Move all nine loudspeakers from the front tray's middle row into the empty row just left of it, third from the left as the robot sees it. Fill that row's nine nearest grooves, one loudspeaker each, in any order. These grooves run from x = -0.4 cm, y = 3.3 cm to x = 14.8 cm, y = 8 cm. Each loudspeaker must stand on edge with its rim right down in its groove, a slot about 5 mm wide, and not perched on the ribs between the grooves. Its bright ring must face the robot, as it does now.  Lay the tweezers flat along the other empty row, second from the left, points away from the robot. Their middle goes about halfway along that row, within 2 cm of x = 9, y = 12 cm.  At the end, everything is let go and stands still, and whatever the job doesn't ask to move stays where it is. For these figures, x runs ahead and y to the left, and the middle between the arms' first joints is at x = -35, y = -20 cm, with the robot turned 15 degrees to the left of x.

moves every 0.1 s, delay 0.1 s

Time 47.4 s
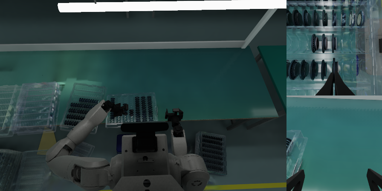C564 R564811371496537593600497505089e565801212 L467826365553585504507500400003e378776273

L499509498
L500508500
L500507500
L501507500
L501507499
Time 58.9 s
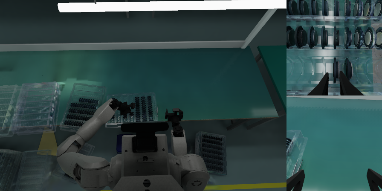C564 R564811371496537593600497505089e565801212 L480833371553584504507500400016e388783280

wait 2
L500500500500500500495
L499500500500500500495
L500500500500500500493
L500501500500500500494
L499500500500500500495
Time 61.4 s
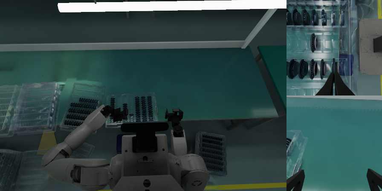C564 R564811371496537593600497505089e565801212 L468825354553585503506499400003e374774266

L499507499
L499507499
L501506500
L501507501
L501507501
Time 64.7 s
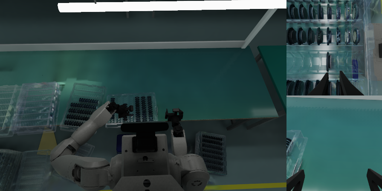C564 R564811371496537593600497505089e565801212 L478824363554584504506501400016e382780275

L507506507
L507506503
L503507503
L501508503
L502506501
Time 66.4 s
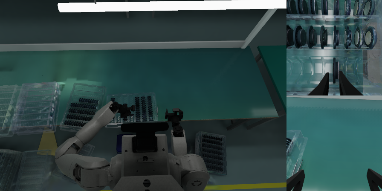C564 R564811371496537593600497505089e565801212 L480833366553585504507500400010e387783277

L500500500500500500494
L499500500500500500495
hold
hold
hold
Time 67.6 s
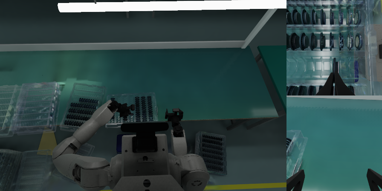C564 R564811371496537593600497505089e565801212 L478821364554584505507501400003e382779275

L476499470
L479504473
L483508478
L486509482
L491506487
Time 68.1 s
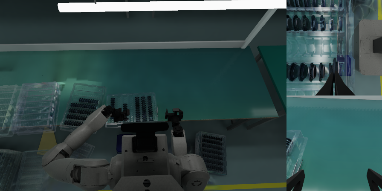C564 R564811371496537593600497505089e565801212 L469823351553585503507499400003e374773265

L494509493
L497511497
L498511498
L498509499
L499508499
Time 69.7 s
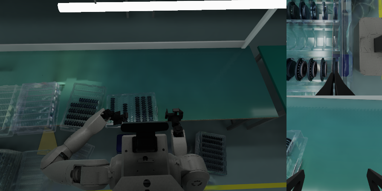C564 R564811371496537593600497505089e565801212 L468831350553585504507500400003e374774262

L500508499
L500508499
L500507500
L501504500
hold
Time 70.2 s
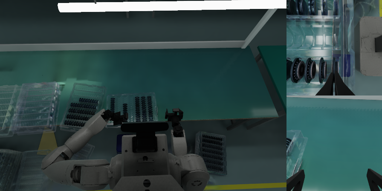C564 R564811371496537593600497505089e565801212 L468833350553585504507500400003e374775262

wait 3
L500501500500500500507
L500501500500500500507
L500501499500500500505
hold
hold
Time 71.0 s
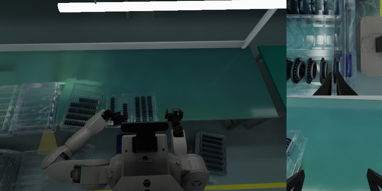C564 R564811371496537593600495506089e570800213 L468834351553585504507500400007e374775262

hold
R500500500500495488500 L499494500
R500500500500490476500 L499489500
R501500500500488473500 L498485501
R503500500500489472500 L499487500
R503500500500489472500 L500486500
R500501500500489475500 L499490502
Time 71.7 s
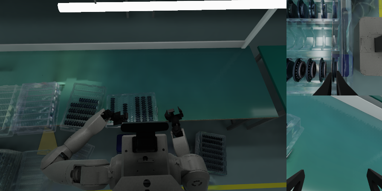C564 R564811371497537593587455521089e587797215 L468831350553585504507500400007e373774262

R501500500500489475500 L494488502500500500513
R502499501500490476500 L493491502500499500513
R501499501499489475500 L489489503500499501508
R502499501500490475500 L492492503
R502499501500487470500 L485485502
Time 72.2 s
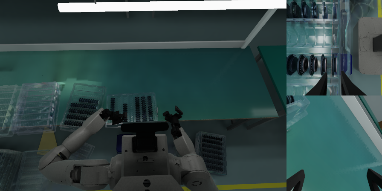C564 R564811371496537593551421533089e612790223 L465826349553585503507499400020e370770261

R502499501500486465500 L475478504
R503498502500486465500e555472531 L470476505
R504497503501483458500e559465539 L467482504
R505497503501481453500e560460545 L467484501
R505497503501484460500e546467537 L474489500
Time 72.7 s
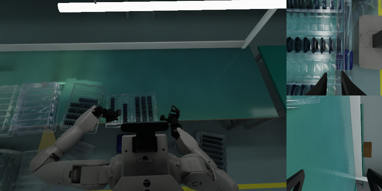C564 R562812370495538592496407538089e631779235 L451817351553585504508500400020e363760259

R506496503501485462500e538470534 L472492500
R506495504501487466500e530475529 L468490502
R505495505501492481500 L473493501
R498496505498492492495 L470494503
R491499503493490496495 L468492503
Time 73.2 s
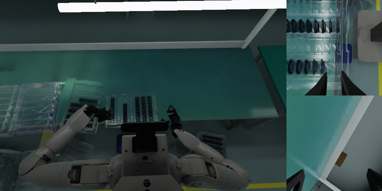C564 R563811371494538592455416532088e642770246 L440813351553584504507500400020e357750256

R494501501494493497492e506494507 L474495501
R493496504495492496490e506494509 L469496503
R489499503492488495490 L467492503
R490498503494491497493 L474493502
R495496505495491496490 L469496503e492480495
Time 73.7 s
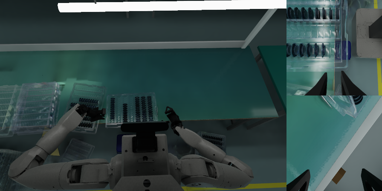C564 R558813371482552583443426534069e646767252 L425810351553585503507499400020e352740253

R490501503491488495490 L468493503e492478495
R493499503494491496493 L476497500
R494497506495491496490 L480499500
R490503503490488495490 L487495503
R488503503489486494490 L493496501
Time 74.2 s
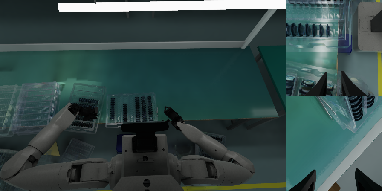C564 R552815370471567568430437532050e647765260 L416809350553585503507499400020e350733252

R490500508491486494490 L496497501
R490502507490486494490 L498497502
R489505506489486495490 L499497502
R488505506490486495490 L499497502
R488505507490486495490 L499496503
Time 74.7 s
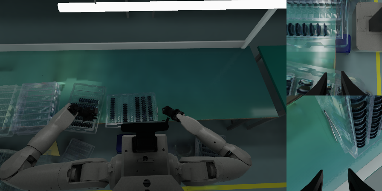C564 R547819371465582545415452522029e644767272 L416809350553585503507499400020e350731252

R487507506490486495490 L499497502
R488508507490486495490 L500499501
R488510506490486495492 L500499501
R489511506490486495500
R490510506491487496500
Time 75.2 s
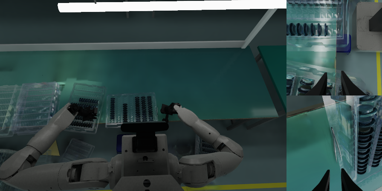C564 R543825372467593518407465507016e637771283 L415809350553585503507499400020e350731252

R491509506493490497500
R493507505494492497500
R495504503496495498500e497495517
R496503503497496499500e501492516
R500503504497496499500
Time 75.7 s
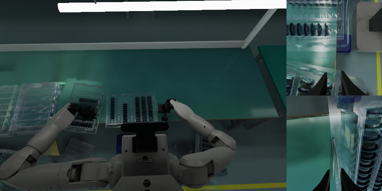C564 R539830371469595505405469499016e633772292 L415809350553585503507499400020e350731252

R502503505497495498500
R500506504497495497500
R495506501497495499500e500491517
R495503500498497500500e502490513
R500497504
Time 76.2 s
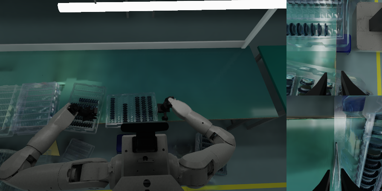C564 R538834370472596497404471493016e632770297 L415809350553585503507499400020e350731252

R506494508
R503498503
hold
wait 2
R499505499
R497510498
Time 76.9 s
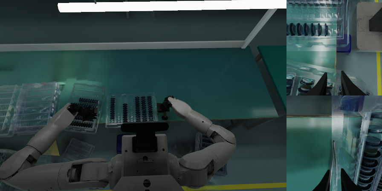C564 R539832373472596499404472493016e632769299 L415809350553585503507499400020e350731252

R496510497
R496511496e502494505
R495510496e503492508
R498505501
R503500508
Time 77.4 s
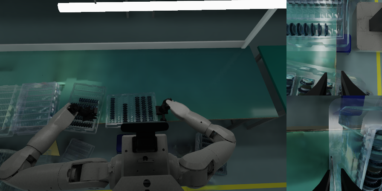C564 R537837370472596498404472493016e632768300 L415809350553585503507499400020e350731252

R502504504
R499507501e502493506
R499505500e504491508
R501500502
R502495507
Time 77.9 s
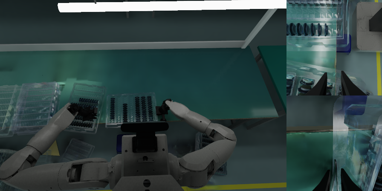C564 R537840371473596498404473493016e633766301 L415809350553585503507499400020e350731252

R501497504
hold
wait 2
R499504500
R498506499
R498507499
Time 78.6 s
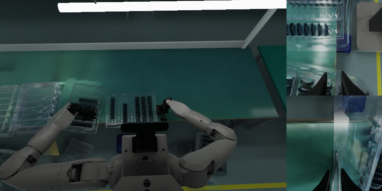C564 R538840372472596499404472493016e633765302 L415809350553585503507499400020e350731252

R498508499
R497506498500500500495e501495505
R497503498500500500495e502494505
R500502498499499500493
R500502498499500500495
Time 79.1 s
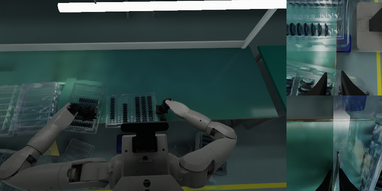C564 R537841372471596499404471494005e633765303 L415809350553585503507499400020e350731252

R501502499500500499495
R501502498
R501502498
R500502498
R500502498
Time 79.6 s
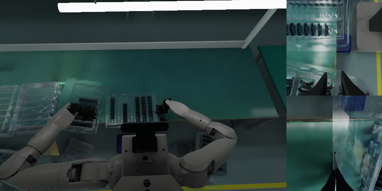C564 R537841372471596500404471493002e633764303 L415809350553585503507499400020e350731252

R501496498499500500505
R501489498
R502475500
R502461504
R499468506e509483506
R500482509503500501500e505489505
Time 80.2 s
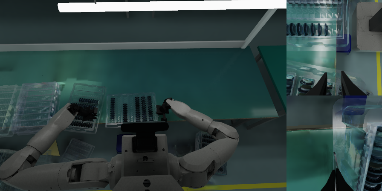C564 R538832370473596497404473494002e635762303 L415809350553585503507499400020e350731252

R500493506
R499497502
R498496502
R498495503
R499496503
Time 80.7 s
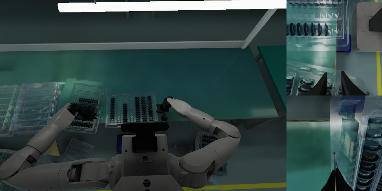C564 R538832371473596499404473493002e636759305 L415809350553585503507499400020e350731252

R500498502
R500498502
hold
R500491501
R500483500
R496480502
R491483503
R481490502
R472494500500500499500e486504518
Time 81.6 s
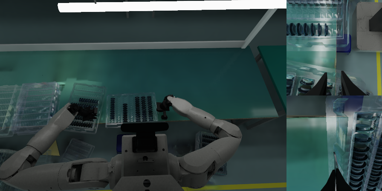C564 R535825372474597499404474495002e634759308 L415809350553585503507499400020e350731252

R460496500e479508523
R457496501500500499500
R462497502
R461498502501499500500
R462500501500500498500
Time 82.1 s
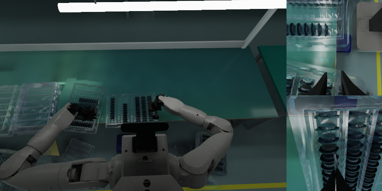C564 R518824371476597500403476496002e624763316 L415809350553585503507499400020e350731252

R465500500
R460498500
R460499500500500499500
R465500500
R461498500500499499500
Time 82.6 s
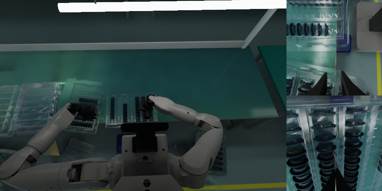C564 R503824371478598500402478497002e612768322 L415809350553585503507499400020e350731252

R461498501
R464499501501500499500e467513510
R462499499e466513509
R461501498500500499500
R463500499499500499500
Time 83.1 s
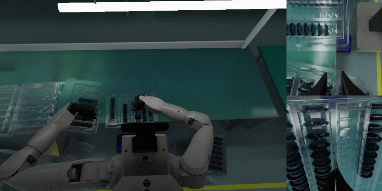C564 R485824371480598501402481498002e595772328 L415809350553585503507499400020e350731252

R462499499500500498500
R461498501
R463497501
R463498499500500499500
R463499499
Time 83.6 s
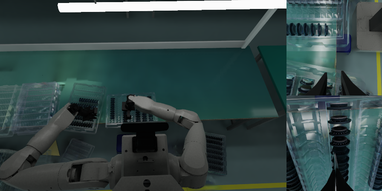C564 R470824371483598501402483499002e581774332 L415809350553585503507499400020e350731252

R464499500500500498500e467494514
R468500499e471493513
R474500501
R480501502
R487503500
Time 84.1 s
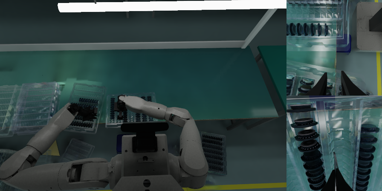C564 R456825370485599501401485499002e569773335 L415809350553585503507499400020e350731252

R492505500
R495508499e495497503
R496509498500500499500e496496504
R498507499
R496504500
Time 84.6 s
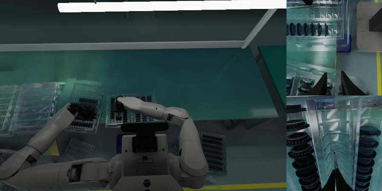C564 R455829370486599502401486500002e566773335 L415809350553585503507499400020e350731252

R496505500
R496505499
R497502499
R497501498
R497500498
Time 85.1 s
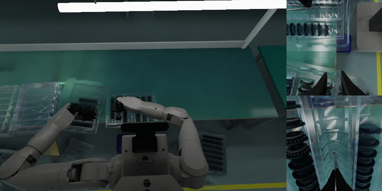C564 R454830371485599502401485500002e565773335 L415809350553585503507499400020e350731252

R497500498
R498500498
R498500499
R498500499
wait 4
R500509499
R500517498
R500521497
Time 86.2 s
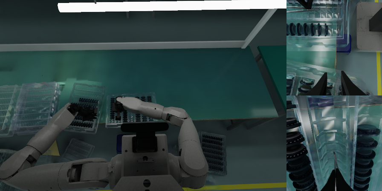C564 R454833371485599502401485500002e565773335 L415809350553585503507499400020e350731252

R500520497
R499513499
R499508499
R500504500
R500501500
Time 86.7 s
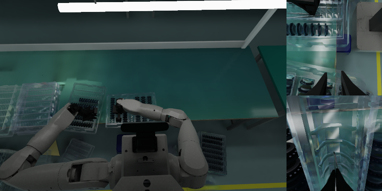C564 R454839370485599502401485500002e564775333 L415809350553585503507499400020e350731252

R500500499500500500514
R499500499500500500512
R500501499500500500507
hold
hold
